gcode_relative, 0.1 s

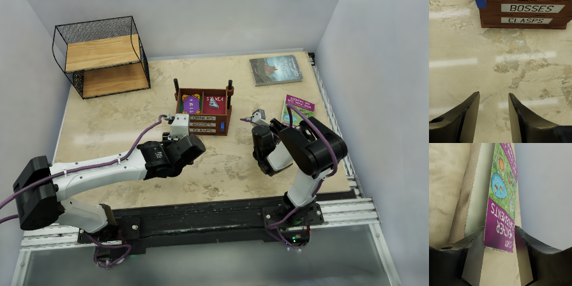R 310 -339 59, 79 -55 -28, -8 -53 84, 38. L 216 54 135, 75 -5 -66, -9 -100 -2, 38. Camera -166 -35 902, 47 -3 -88, -8 -100 -1

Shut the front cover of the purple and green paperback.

T1 G91 G1 X0.0 Y0.0 Z0.0 A0.0 B0.0 C0.0 S37.9
T2 G91 G1 X0.0 Y0.0 Z0.0 A0.0 B0.0 C0.0 S37.9
